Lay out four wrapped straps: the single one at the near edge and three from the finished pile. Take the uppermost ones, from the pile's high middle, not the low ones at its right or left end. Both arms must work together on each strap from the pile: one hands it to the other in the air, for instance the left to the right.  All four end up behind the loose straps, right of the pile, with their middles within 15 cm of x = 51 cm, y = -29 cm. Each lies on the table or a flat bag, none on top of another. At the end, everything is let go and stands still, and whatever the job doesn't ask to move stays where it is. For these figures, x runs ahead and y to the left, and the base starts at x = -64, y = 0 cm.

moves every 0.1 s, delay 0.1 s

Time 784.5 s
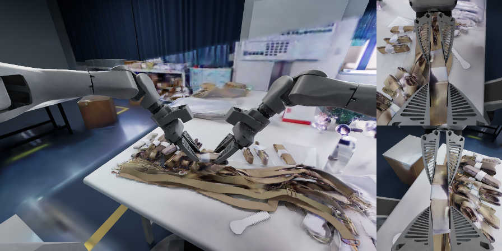C528 R527604374443582507506496600041e619541299 L507603376558582495486504401040e408508315 E500527

R500500500500500500493
R500500500500500500493
R500500500500500500493 L500500500500501500523
L500500500500501500523
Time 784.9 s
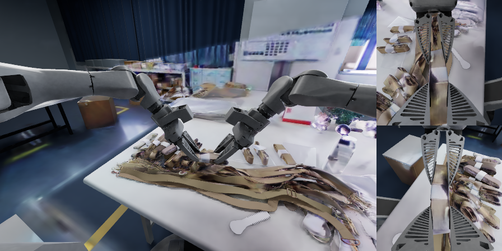C528 R526604374443582507506496600041e619542299 L507603376558582495486504401043e408508315 E500527

L500500500500500500515
hold
hold
hold
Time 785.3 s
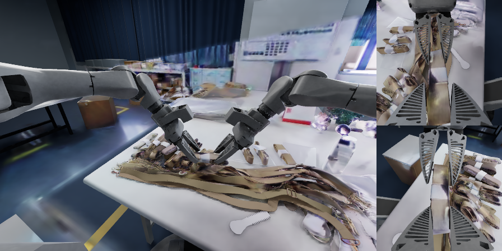C528 R527605374443582507506496600041e619541298 L507602376558582495486504401061e408507315 E500527

hold
R513500499 L497494501
R525500498 L494488501
R534501503499505500490 L493483502
R537503508499508500490 L493482502
R533503508499508500490 L494484501
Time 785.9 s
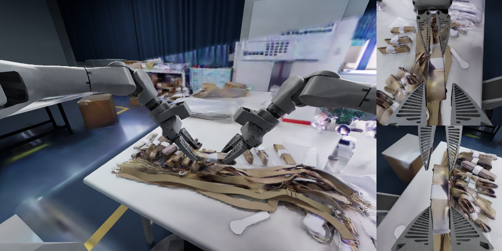C528 R534604374444582508508496600041e621541295 L506600376557582495486504401061e407506314 E500527

R531503510500510500490 L493483501
R532503514500513500490 L493482500
R534503515499514500490 L494482500
R533503515499514500490 L495483500
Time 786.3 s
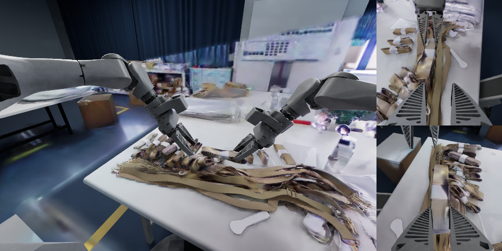C528 R549606380446583517524496597041e625540289 L502593377557582495486504401061e406504312 E500527

R534504517499516500490 L495483500
R529503515499514500490 L495485500
R529503515499513500490 L496488501e500488496
R531503516499515500490 L496489501e501488497
